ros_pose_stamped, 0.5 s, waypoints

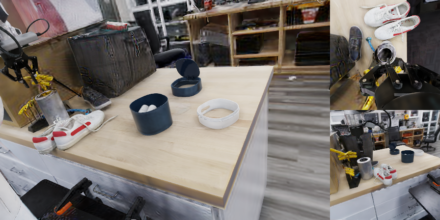R 412 510 220, 6 -2 -100, -99 15 -6, 33. Camera -24 -415 431, 72 52 -47, 48 -85 -21
pose: {position: {x: 0.4122, y: 0.5101, z: 0.2198}, orientation: {x: -0.651, y: 0.758, z: -0.029, w: 0.015}}
gripper: {position: 0.0333}

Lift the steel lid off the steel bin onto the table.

pose: {position: {x: 0.4060, y: 0.5075, z: 0.1630}, orientation: {x: -0.664, y: 0.747, z: -0.024, w: 0.025}}
gripper: {position: 0.0335}
